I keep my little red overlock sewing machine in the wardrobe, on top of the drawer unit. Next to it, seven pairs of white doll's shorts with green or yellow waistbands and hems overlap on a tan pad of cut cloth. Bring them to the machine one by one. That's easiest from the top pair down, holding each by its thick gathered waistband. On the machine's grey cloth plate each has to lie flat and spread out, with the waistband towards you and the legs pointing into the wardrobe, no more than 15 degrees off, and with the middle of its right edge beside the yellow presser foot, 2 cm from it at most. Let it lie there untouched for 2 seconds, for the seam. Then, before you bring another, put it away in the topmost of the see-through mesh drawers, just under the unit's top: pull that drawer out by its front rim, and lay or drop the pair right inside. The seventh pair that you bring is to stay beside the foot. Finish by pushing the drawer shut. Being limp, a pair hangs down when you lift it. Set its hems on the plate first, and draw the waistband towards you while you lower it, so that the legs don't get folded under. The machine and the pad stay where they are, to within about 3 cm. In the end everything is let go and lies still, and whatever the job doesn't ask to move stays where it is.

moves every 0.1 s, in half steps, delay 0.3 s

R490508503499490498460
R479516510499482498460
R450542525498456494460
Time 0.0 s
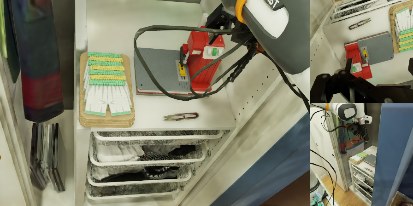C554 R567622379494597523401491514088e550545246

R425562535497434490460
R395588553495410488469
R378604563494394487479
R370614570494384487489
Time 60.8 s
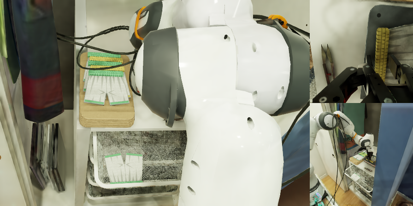C554 R551704418501600500482500598033e539573319

hold
R499498496
R499496496
R500498494
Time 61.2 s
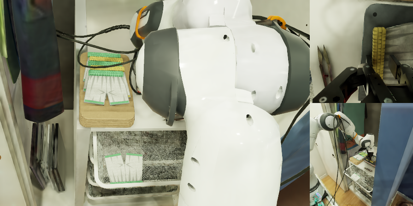C554 R551705419501600500483500599033e539574320

R500496494
R499496496
R500496497
R500496497
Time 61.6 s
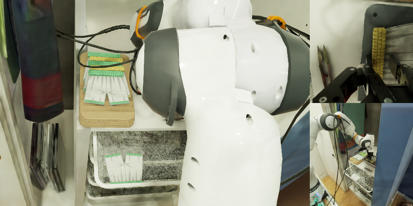C554 R551705419501600500482500598033e539574320

R500496497498500501467
R500496497500500500467
R500496497500500500470
R500498497500500500481
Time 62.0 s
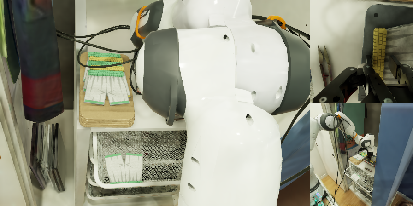C554 R551705419501600500482500598030e539574320

R500498497500500500483
R500498497500500500483
R500498497500500500483
hold
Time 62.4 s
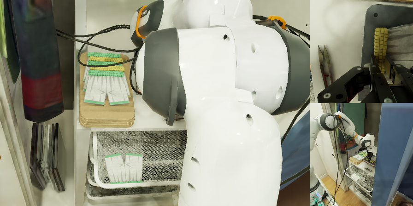C554 R551704419500600499482501598017e539574320

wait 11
R500486497
R501472492
R499434477
R498398464
R500360445
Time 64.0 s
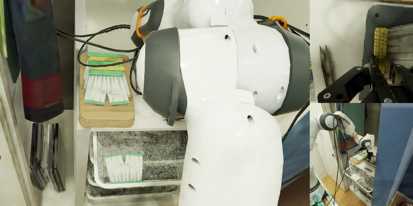C554 R551703419500600500482500598017e539572318

R500336426
R505358390
R508388359500504497490
R514442327500508497490
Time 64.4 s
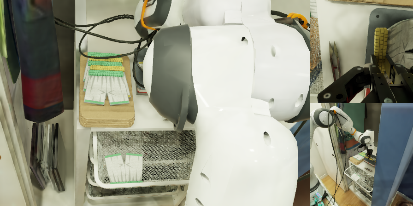C554 R551691416499600500481500598017e541565312

R519480307500510497490
R520506303502510496490
R519516310505508496490
R513542346506508498490
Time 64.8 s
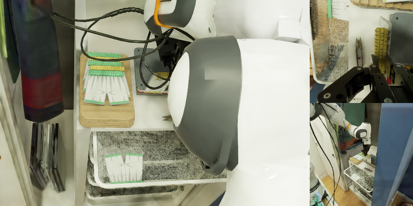C554 R553674394499600498482502598017e545552290

R509564382507508499490
R507608438509506498490
R508644482507506496490
R509662513505504496490
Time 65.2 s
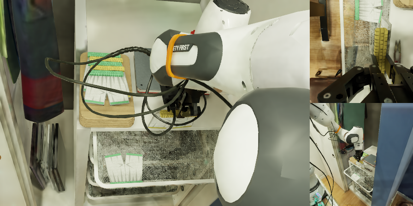C554 R555679370499600496484503599017e550546275

R512672532
R512658542500502494490
R511640546502500493490
R512604548502500493490
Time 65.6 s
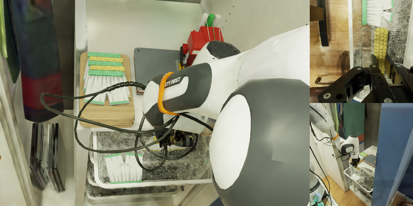C554 R554699361497600499486500599017e548549282

R514574546
R511542543
R511522541
R509510538
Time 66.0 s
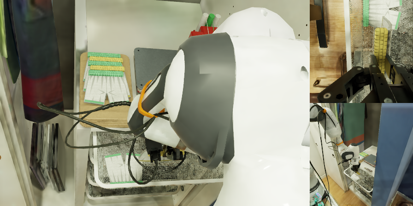C554 R554716362499600498486502599017e543555299

R507506533
R506508532
R505508530
R507508526
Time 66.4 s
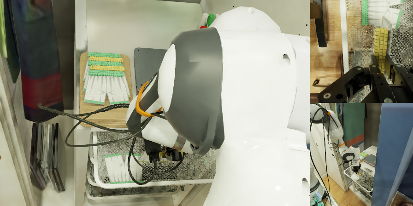C554 R555718363500600498486502599017e543558303

R504510517
R503508510
R501506504
hold
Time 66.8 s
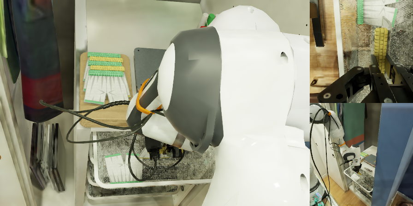C554 R555718366500600500486500599017e543558304

hold
R499496498
R500494497
R500496497
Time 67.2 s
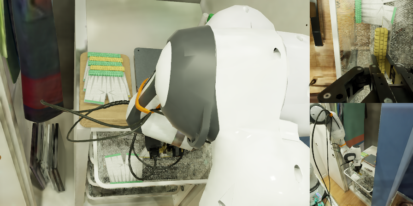C554 R556719367500600500486500599017e542560305

R500496497
R500494497
R499496498
R497496497
R497494497500500500516
R497494497500500500516
R497494497500500500516
R499494496500500500507
R496488495500490500500
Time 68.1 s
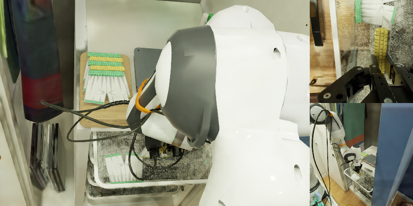C554 R556719367500600500487500599022e542560305

R492482494498480501500
R480456496498454501500
R468432496497430500500
R456410498497410500500
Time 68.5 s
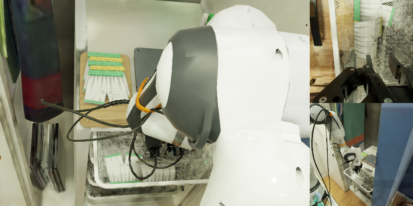C554 R555718368500600501484499599033e543558304

R451396498497398500500
R452408499497404500500
R457424502499414498500
R463448506499420498500
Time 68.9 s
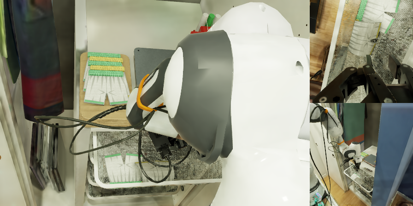C554 R550708369500600501447500585033e544554297

R468466509497420497500
R463476519497406497500
R456478532496390495500
R450480549496378495500
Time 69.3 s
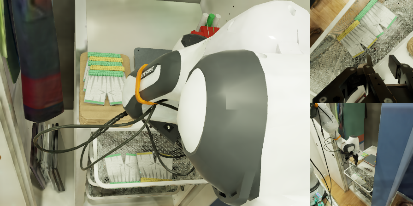C554 R544698371499600502419498559033e545550289

R444482561496372495500
R445490568499368496500
R446498575498368494500
R450508574498374494500
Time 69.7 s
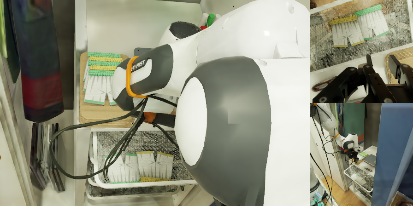C554 R535693375498600502400498499033e544550288

R456512575495380494500
R464516568495398494500
R473516563496412495500
R469516569496426495500
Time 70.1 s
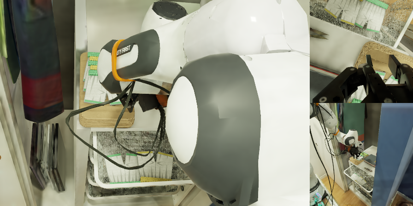C554 R525690383498600502421500438033e542551291

R465516575496434495500
R448514608496424495500
R433514634496414495500
R430520652497410497500
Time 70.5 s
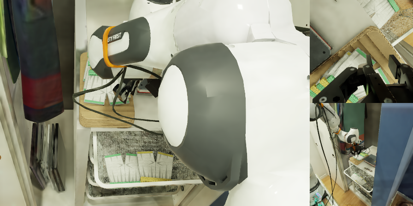C554 R520689391498600501453501412033e541555297

R433528658497412497500
R454548643497438497500
R471564625496464495500
R487566595495484497500
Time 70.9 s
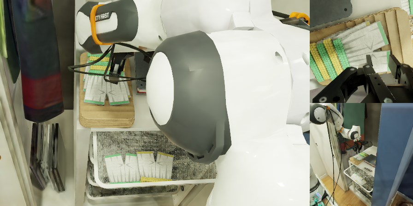C554 R510686407499600502495502400033e539561307

R493560572495494497500
R496546548
R499534533
R500526521
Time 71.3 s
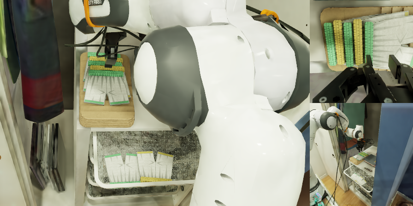C554 R506691420499600501510501400033e537570317

R502522514
R502522511
R503522510
R502522509
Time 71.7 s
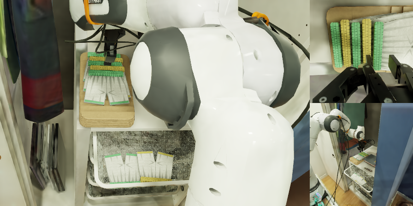C554 R505692423498600500510501400033e537574320

R501518507
R500510506
R500502503
R500496500
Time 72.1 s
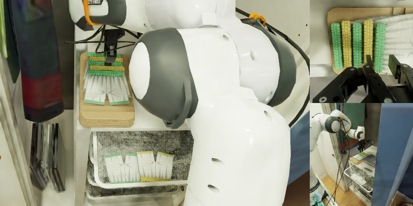C554 R506694424500600499511500401033e537576321

R500494497
R500494497
R502496496
R502496496
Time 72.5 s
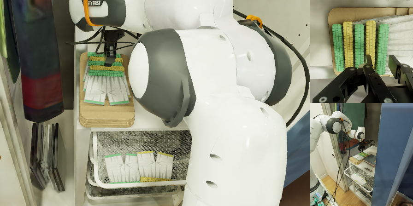C554 R506696425500600499511499401033e537577323

R502496496
R502496496
R502496496
R502496496
R502506490
R502514487
R503532479500498500500
R503546476
R501554480
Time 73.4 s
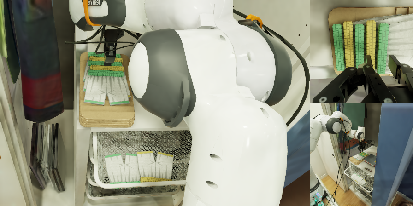C554 R506696425500600499510499401033e537577323

R501556489
R499550498
R498544504
R499532508
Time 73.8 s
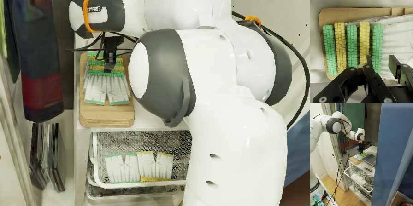C554 R506701421501600497511497401033e537578323

R499524508
R499518508
R498514510
R498514510
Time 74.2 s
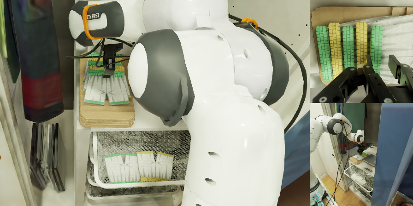C554 R506705420501600497511497401033e537579324

R498514510
R500514506
R501512504
R501508502
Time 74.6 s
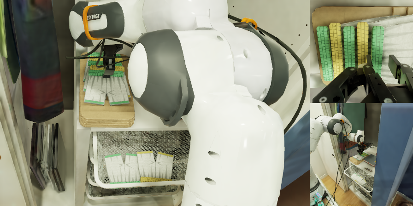C554 R506705421500600498511498401033e537579324

hold
hold
hold
hold
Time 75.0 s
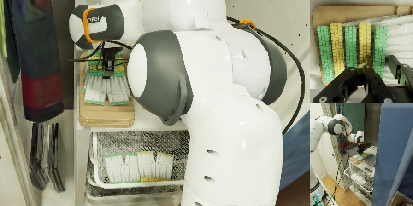C554 R506707421500600499511499401033e537580324

R502500499502500499467
R502500499502500499467
R500500497500500500471
R500500494499500498481
R500500494499500498483
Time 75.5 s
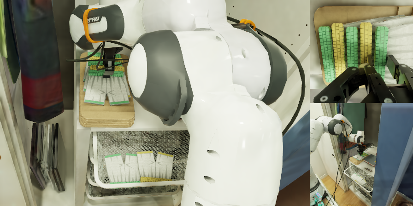C554 R506706422500600500511500401019e537580324

R500500494499500498483
R500500494499500498483
R500500494
R500500494
R500500494
R500500494
R500500494
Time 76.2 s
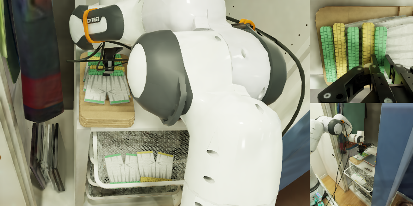C554 R506706422500600501511501401017e536580324

R500500494
R500500494
hold
hold
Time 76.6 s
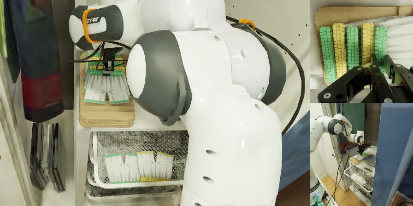C554 R506706422500600500511500401017e536580324

hold
hold
hold
hold
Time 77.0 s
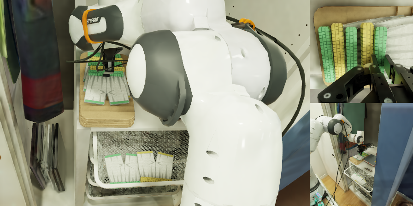C554 R506706422500600500511500401017e536579324

R502486499
R500472497
R500430494
R501388492
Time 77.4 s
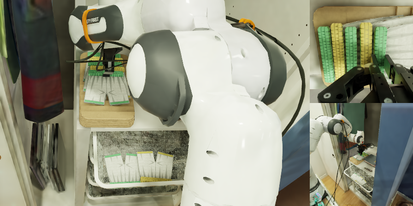C554 R506706421501600500511500401017e536579324

R501350489
R498326489
R501336492504500505490
R505358496504500507490
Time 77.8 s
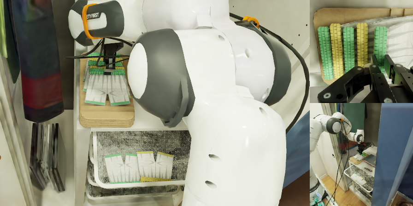C554 R507698420502600498511498401017e537575320

R505404503502520509490
R505442509502540509490
R508468519502574509490
R512478526504598507490
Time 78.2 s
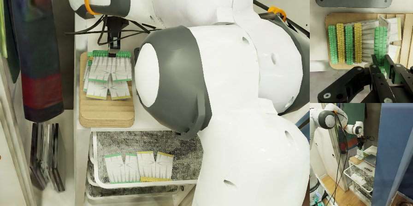C554 R508678419504600499510499401017e537567314

R516478537505616509490
R517476544507624508490
R516474552507626508490
R514476556507628505490
